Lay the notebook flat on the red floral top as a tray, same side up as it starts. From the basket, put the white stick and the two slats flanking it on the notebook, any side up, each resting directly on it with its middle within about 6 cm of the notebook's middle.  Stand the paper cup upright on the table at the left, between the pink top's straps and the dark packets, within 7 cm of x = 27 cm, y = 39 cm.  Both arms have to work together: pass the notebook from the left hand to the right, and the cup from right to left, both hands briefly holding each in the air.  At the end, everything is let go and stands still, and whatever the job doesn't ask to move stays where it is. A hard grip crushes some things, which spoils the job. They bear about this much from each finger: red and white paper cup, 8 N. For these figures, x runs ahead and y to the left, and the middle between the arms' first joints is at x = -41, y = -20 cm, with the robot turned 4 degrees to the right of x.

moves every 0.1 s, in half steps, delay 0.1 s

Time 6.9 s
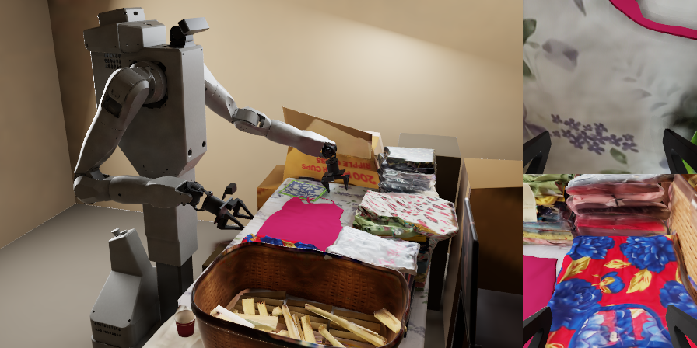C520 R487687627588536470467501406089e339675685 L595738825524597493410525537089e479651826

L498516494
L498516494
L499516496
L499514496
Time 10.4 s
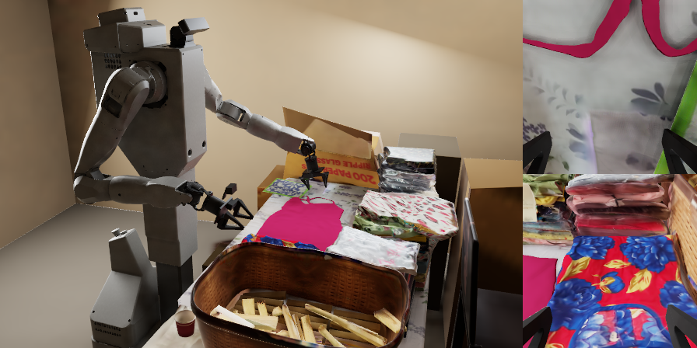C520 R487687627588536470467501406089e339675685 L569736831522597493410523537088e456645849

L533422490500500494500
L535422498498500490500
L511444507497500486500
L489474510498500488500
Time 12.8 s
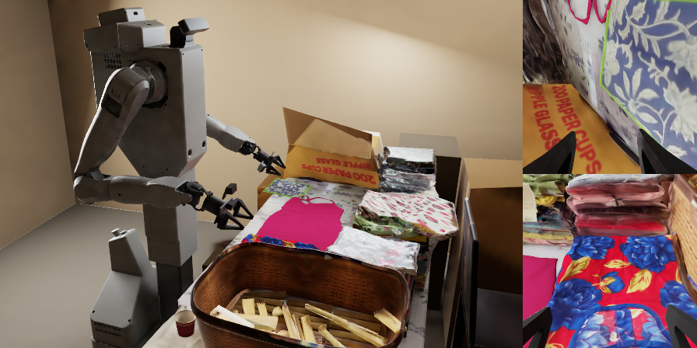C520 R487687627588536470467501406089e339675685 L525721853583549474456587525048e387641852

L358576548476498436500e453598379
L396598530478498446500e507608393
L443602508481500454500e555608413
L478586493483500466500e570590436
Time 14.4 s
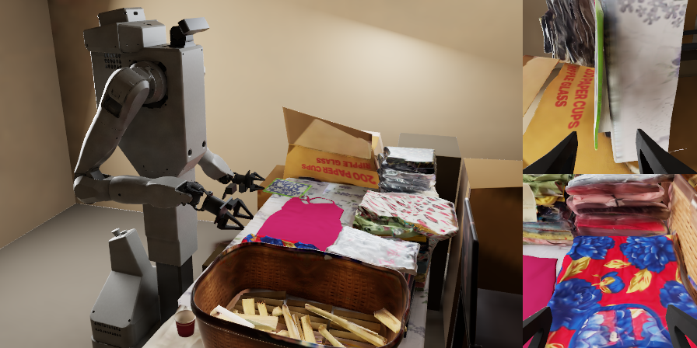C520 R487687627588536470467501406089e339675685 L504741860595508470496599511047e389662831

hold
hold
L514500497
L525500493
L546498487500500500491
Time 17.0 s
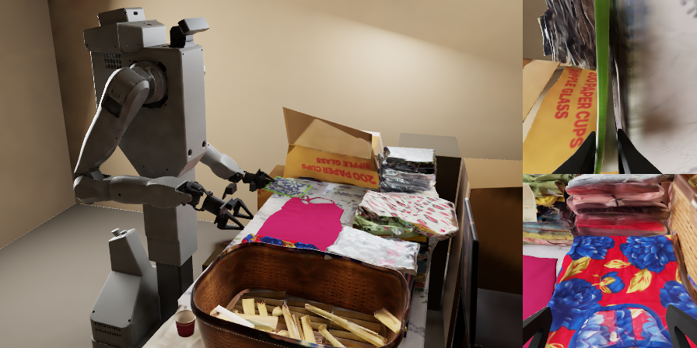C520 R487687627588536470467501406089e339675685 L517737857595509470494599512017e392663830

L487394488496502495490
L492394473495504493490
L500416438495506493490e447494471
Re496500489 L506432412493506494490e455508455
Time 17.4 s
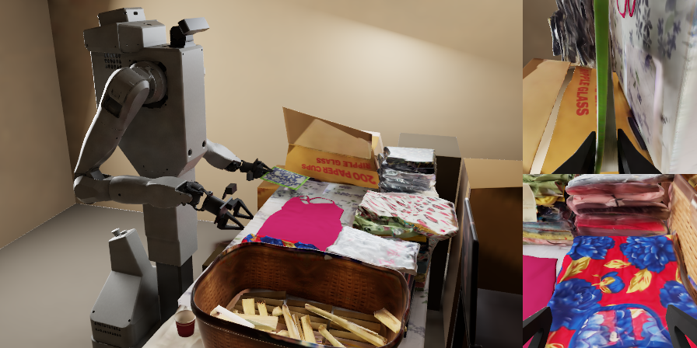C520 R487687627588536470467501406089e339675685 L514721855594511469493599513017e380659830

Re495500487 L512450378491508493490
L516456360489512493490
R505500507506498500500 L519454356492512495490
R509500512515496499500 L520450363492510495490e478518446
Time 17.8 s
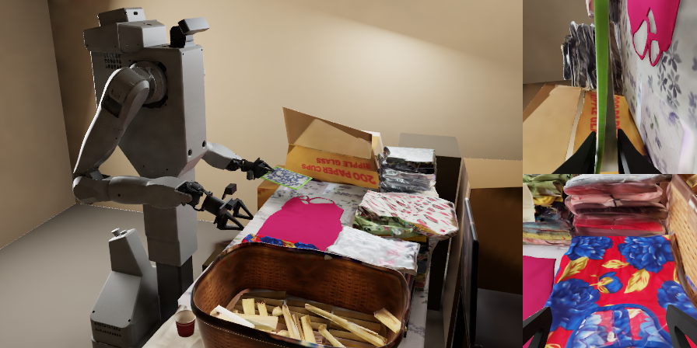C520 R487687626588536470467502406089e340675684 L516716829592511462492599509017e374661821

R518500525529492498495 L518448365491510493490e483520442
R527496537540490498495 L518452363491510493490
R532494541548490497493 L523450355491512493490
R536492544552490496500 L524446357491510493490
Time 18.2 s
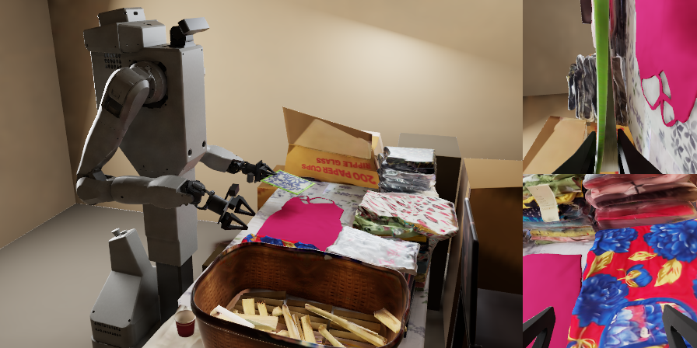C520 R491687634590542487474527407082e344677686 L518711803588511455492599507017e370664813

R536492544552490496493e542516497 L524446363491510493490
R536496544552488498495e537516484 L522446364489510493490
R532498541549486499492 L523446361489510493490
R535498543549486499495 L524444363489510493490
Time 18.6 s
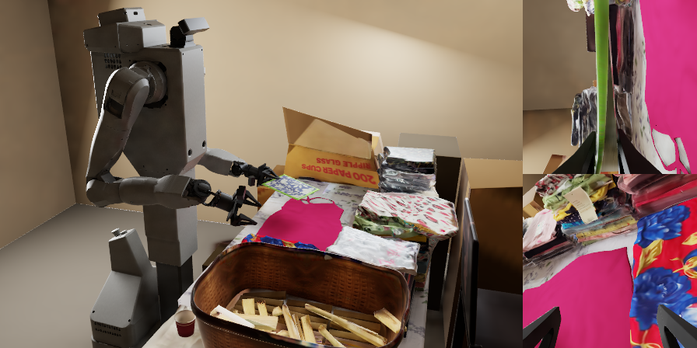C520 R497686644591540511483559421073e353680688 L520706777585510448491600504017e371667805

R537494542552490498493e545514500 L524444363491510493490
R539494547554488497495e541512495 L525444365491510493490
R534498547551486498492 L525442365489508493490
R534500545549486499495 L524442363489510493490
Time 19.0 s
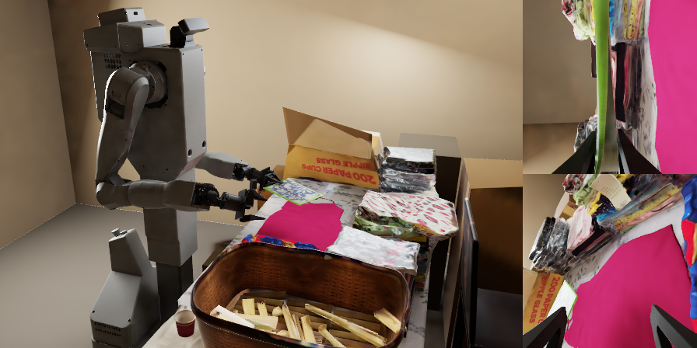C520 R504685653589531532490584447063e361682687 L523702751581509442490599502017e374671797

R536496544552488498493e518510461 L524442363489510493490e539526468
R533500548550486496500 L525442365489510493490e546526474
R529504532542488499493 L525442367490510495490
R529504532543490501500e517508460 L527442371492510495490
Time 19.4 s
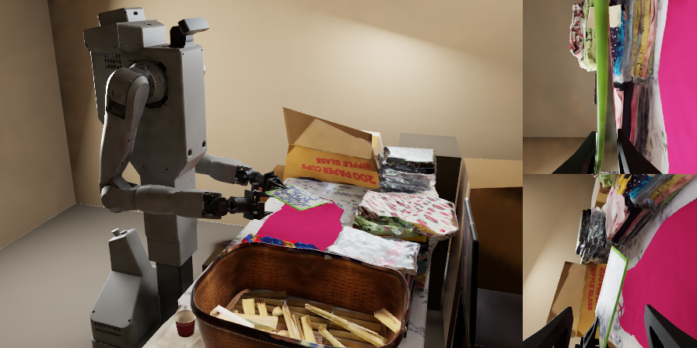C520 R510684661587514547495598481054e365683683 L525697723576508435489599499017e380676789

R522500526532490501500e505506451 L525444382489508493490
R514504516520494501500 L519448391487506494490e550522475
R505504502507498502500 L516460428492504495490e544516497
R501502497e481498443 L514468458494504496490
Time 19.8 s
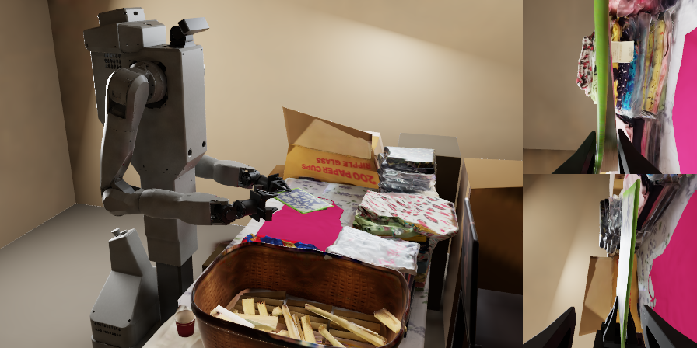C520 R513684666584505554496600497051e367684677 L527691701572505431489599496017e387680783

Re480498441 L516476492496500495490
R497506497e485498452 L508478497496500495490
R498504494 L504478500496500495490
R502500495 L504478500496500495490
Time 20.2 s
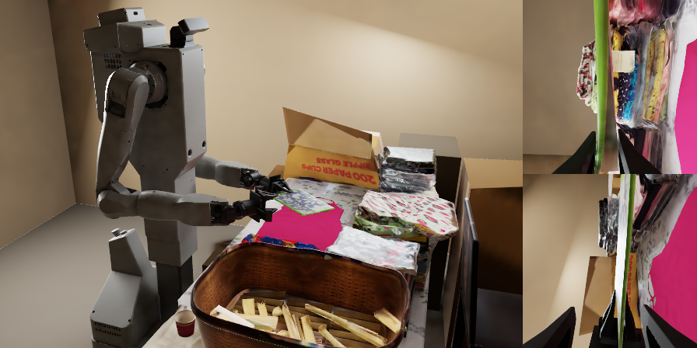C520 R513684666584506554495600497051e365684672 L528691700572505431489599496017e390680783

R501500504 L504478500496500495490
L504478500496500495490
L504480500496500495490
L504486499
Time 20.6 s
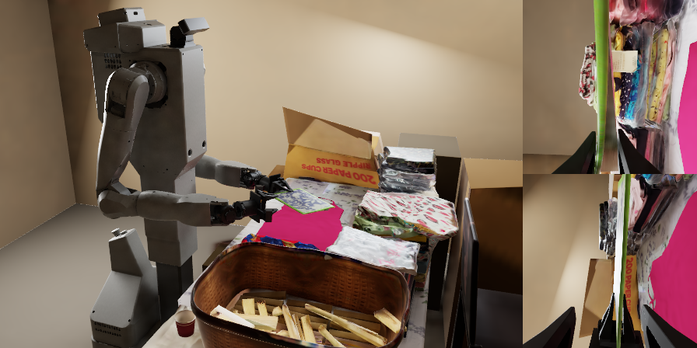C520 R513684665585505553496600497051e365684672 L528689700572504431491599495017e390680783

L502494499
hold
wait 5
R514502508500498500494
R525504514500498500494
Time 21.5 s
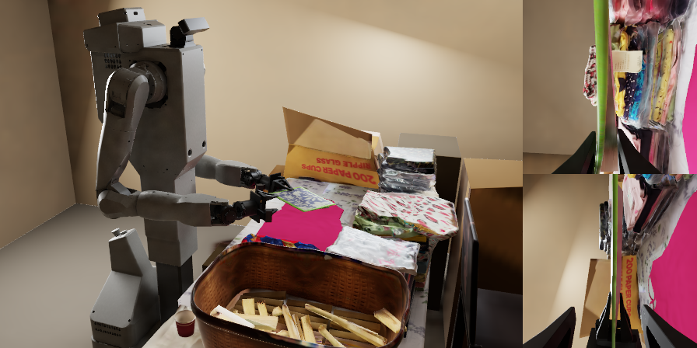C520 R514684665584505553495600498050e365684671 L529688700572503431491599495017e390681783

R543504525500496500486e526502450
R555502529499496498490e534502436
R547504523497496499490
R539504507
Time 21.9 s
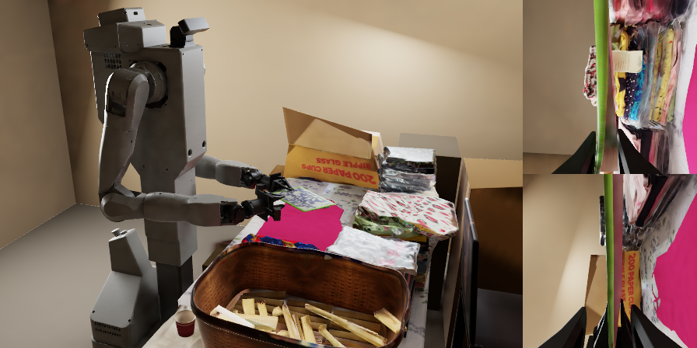C520 R522686674582505557495600498033e370685665 L529688700572503431491599495017e390681783

R523498498e514498463
R510498505e504498464
R499502503498496501470
R500500489498498501470
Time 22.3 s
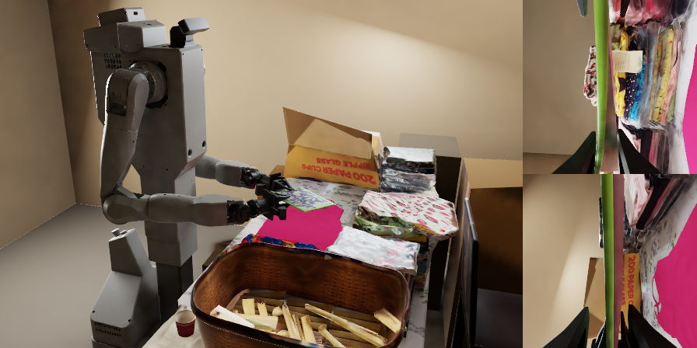C520 R525686675583505556495600499023e372685660 L529688700572503431491599495017e390681783

R502498495499500498484
R501498497499500498493
R499496498502500499494
R500498500500500500494
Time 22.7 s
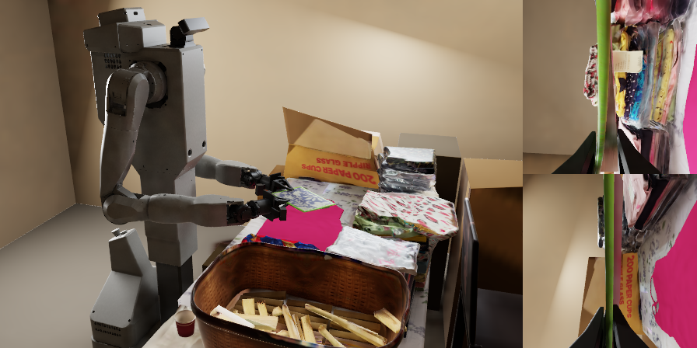C520 R525686674582505556495600498007e373685659 L529688700572502431491599495017e390681783

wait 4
L500500500498500501539
L500500500498500501539
L499502498500500500533
L500504500503500501512
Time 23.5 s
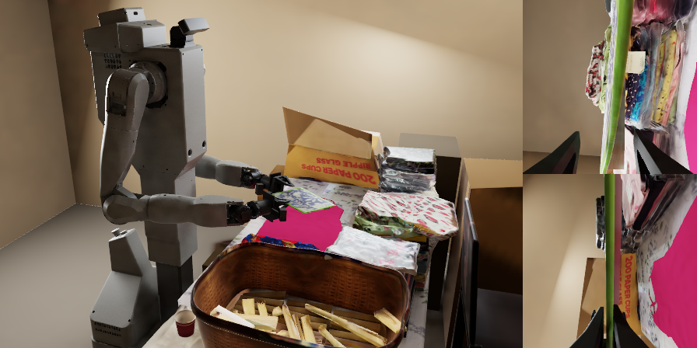C520 R525687673583506556495600497007e373685659 L529688700572501431491599493048e391681783

R499496503
hold
hold
hold
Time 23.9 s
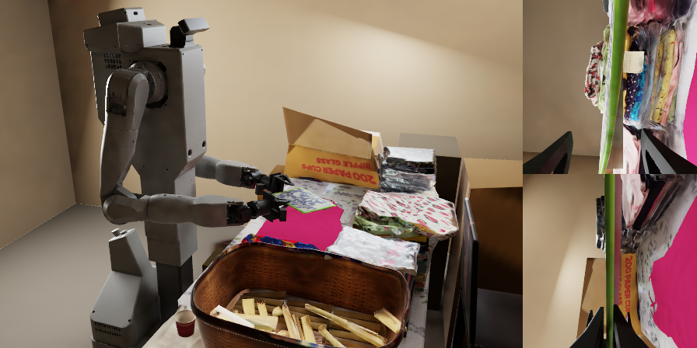C520 R525687673583506556495600497007e372684659 L529688700572502431491599494054e390681783

hold
R493500488500506500494 L492500512
R485502476501512502494 L484500525
R463508446500526504494e438490495 L467500555500500500508
R442518423499538509494e414486510 L450508578500500500508
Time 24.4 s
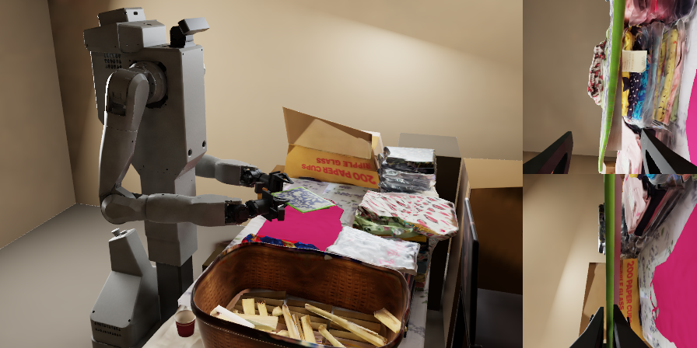C520 R524685669586505551495600498007e369684660 L528686703572501431492599493056e388680785

R423524407498544511494 L442508590503500501511
R444522435497532510494 L461510555503500501507e464474558
R441520439500534511494 L462504553e468472557
R433516418500546511494 L470500545
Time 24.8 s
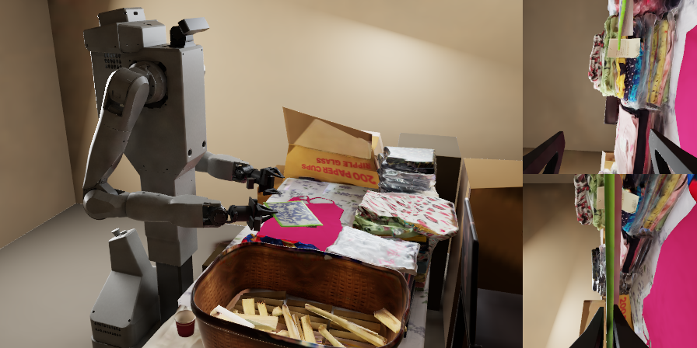C520 R511690651596513524487599498007e352680666 L519687717573502431492600494067e379674796

R415508393499558509494 L468500542
R411528392499554513494 L480508522
R421526412500548513494e465480583 L492504507
R443532432499534509494e482488560
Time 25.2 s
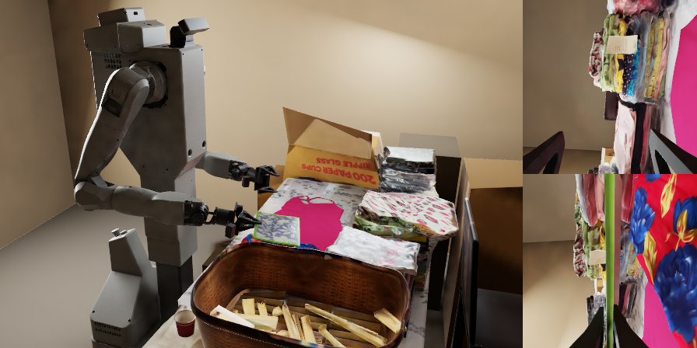C520 R494692628597520486481598503007e343677677 L515688723573503431491599495067e376671801

R463536452501522504494
R476548470501508502494
R482554475
R489546481
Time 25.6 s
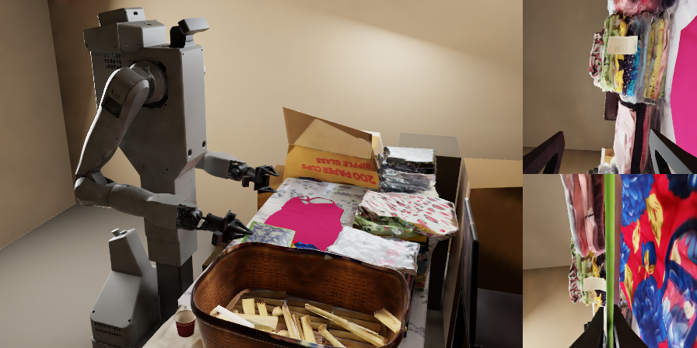C520 R490698621595519477481598505007e341676683 L515688723572502431492599494067e375671801

R495534493
R499526498501498508514
R499524498501498515500
R503528497502498523515
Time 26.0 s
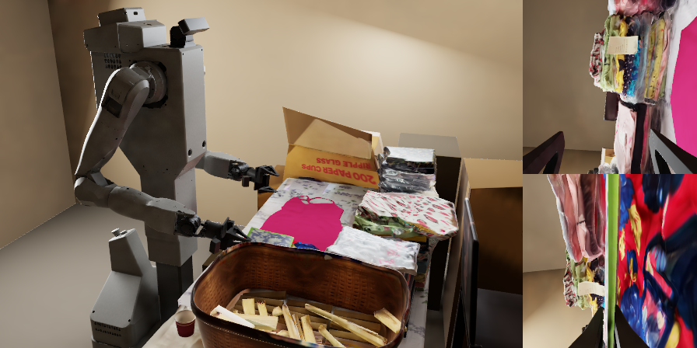C520 R489704621594524477477597507018e342676682 L515688723572502431492599494067e376671801

R508522497505500524505
R509516497503500520510
R509506497502500512508
R503506497501500508505
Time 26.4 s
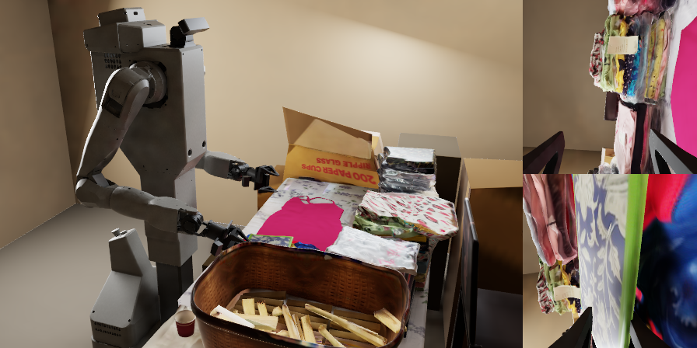C520 R490707620591535478466594509027e343677681 L515688723572502431492599494067e376671801

R500504496
R499504498
R499504498
R499504498
R499504498
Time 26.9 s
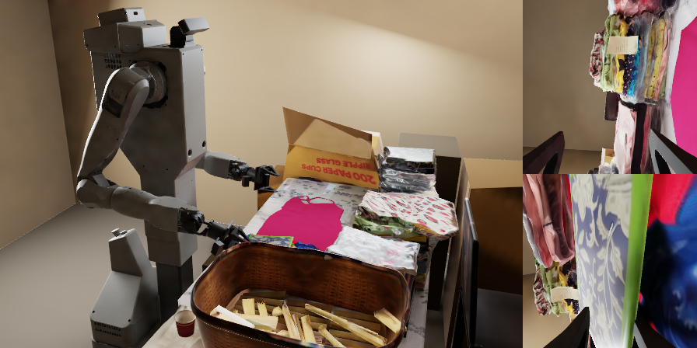C520 R490707620590537479464593510029e344677680 L515688723572502431492599494067e376671801

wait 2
R487500500
R474498505
R455494512
R439496518
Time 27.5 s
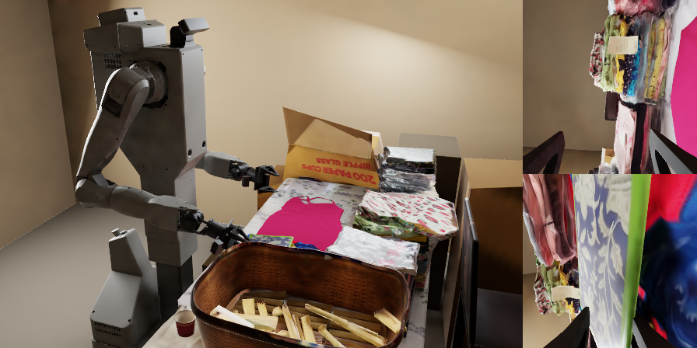C520 R488706621590537479464593509029e342677681 L515688723572502431492599494067e376671801

R435492515496498501500
R440486516494496500500
R464466511481490501511
R481452507468484501511
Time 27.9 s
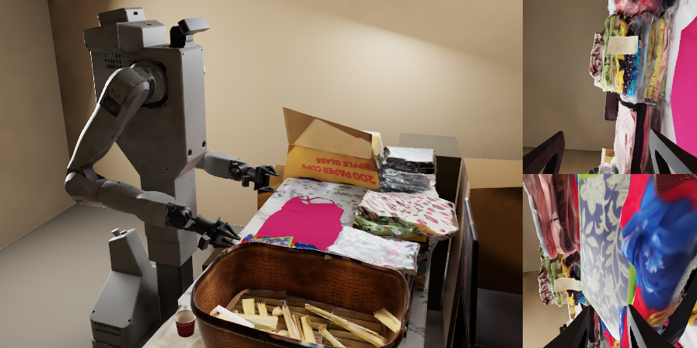C520 R477703623591536478464593503033e331671681 L515688723572502431492599494067e376671801

R498428501454476502521
R507408495445472501515
R513408478438474506513e483490414
R518416463435476509506e495492406
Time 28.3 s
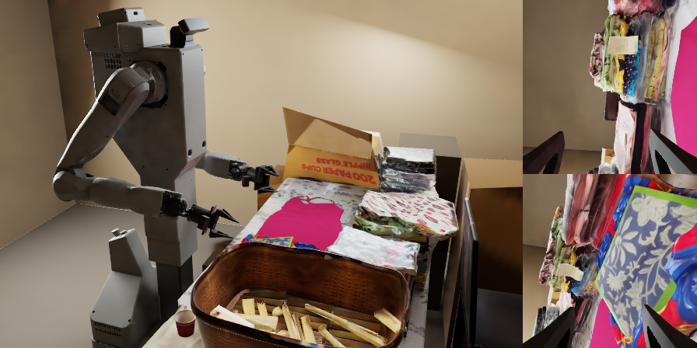C520 R477688621593530480465588469054e326668671 L515688723572502431492599494067e376671801

R526430443435482514500
R532430426433486514500
R537430420433488514500
R538432424433488514500
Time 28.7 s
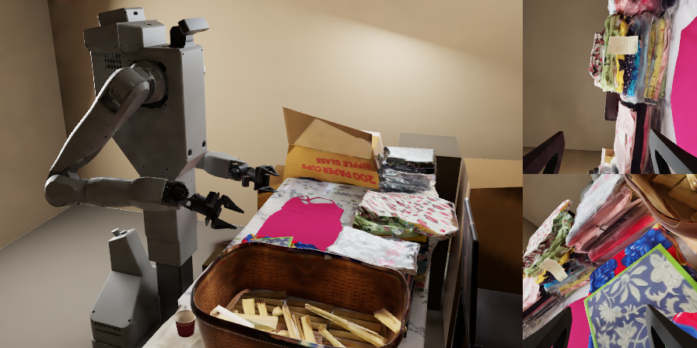C520 R483673608592530476463556426057e327666648 L515688723572502431492599494067e376671801

R536436418433490516500
R533442415438490517500
R523462440459494511500
R524472421466496513500
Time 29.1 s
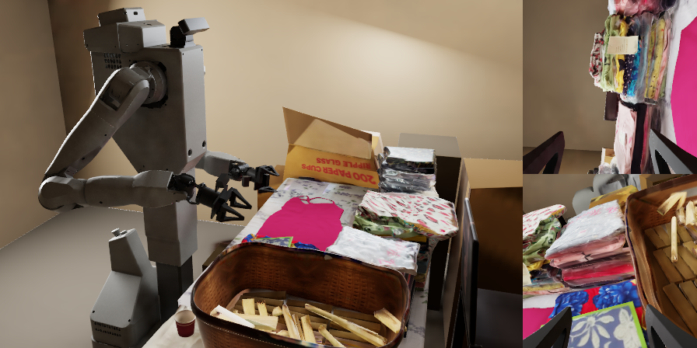C520 R489661593592527470464520409057e333661626 L515688723572502431492599494067e376671801

R526476392466496517500e538470418
R528490362476498522500e545470415
R525488350487504518500
R522502353497504516500
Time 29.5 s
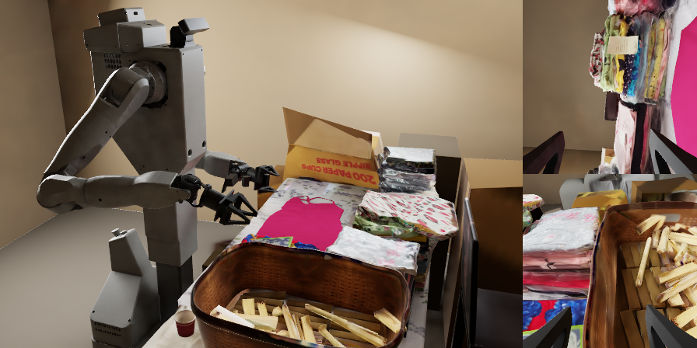C520 R493659574589532467464503407057e339656613 L515688723572502431492599494067e376671801

R520510358502504516500
R517518357505506519500
R519512354506508517500
R511520362511510524500e566470443
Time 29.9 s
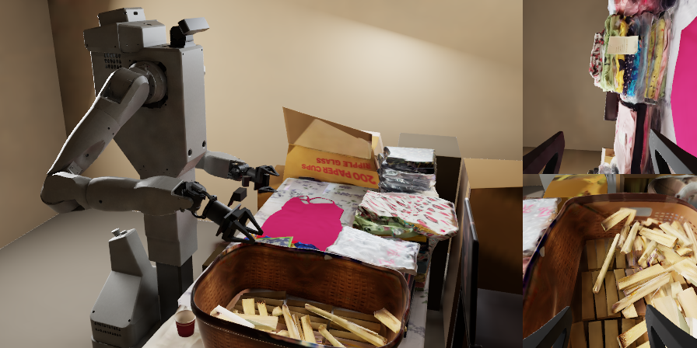C520 R497662543583544465461501408057e350649599 L515688723572502431492599494067e376671801

R500530368516514530500e568466443
R487550396523518540500
R475560415528520547500
R467568427533524554500e573458450
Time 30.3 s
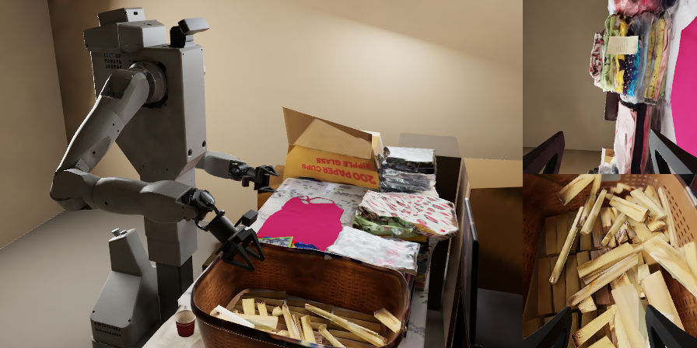C520 R496671525568565466453503412057e361644590 L515688723572502431492599494067e376671801

R462576433538526556500e567392416
R455576431537526559500e571338393
R443572416539530565500e593294382
R436562408534530562500e599294393
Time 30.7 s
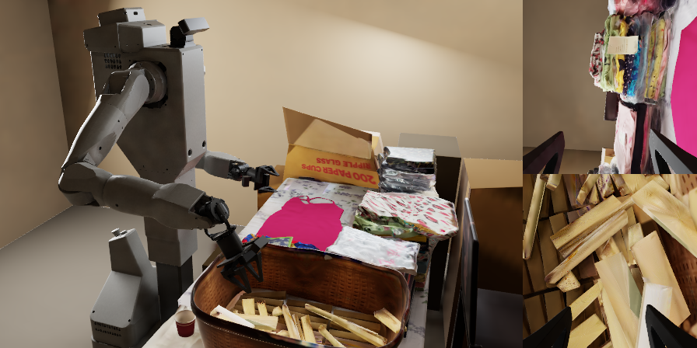C520 R495684522548584474446505416057e371636582 L515688723572502431492599494067e376671801

R426566404534534564500e608290400
R416568399531534561500e601306411
R405566392528536558500e592320421
R399558382524536553500e582332429
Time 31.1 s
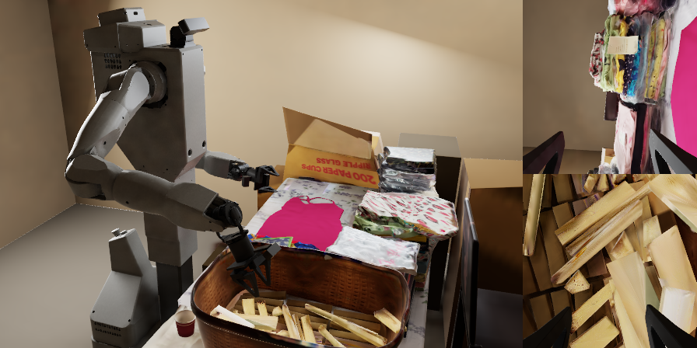C520 R499688524543588480447507416057e377629577 L515688723572502431492599494067e376671801

R394550375518536549500e574342436
R391538374515536546500e562354443
R391528374513534540500e551366449
R395518377509534535500e541380455
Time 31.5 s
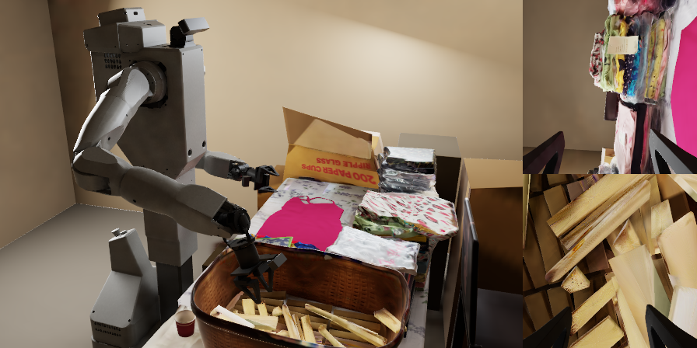C520 R500693524535592484445507417057e382623574 L515688723572502431492599494067e376671801

R398508380507532531500e533392462
R405500388505528526500e524406468
R415494397502526523500e517418472
R428490409502522516500e513432478
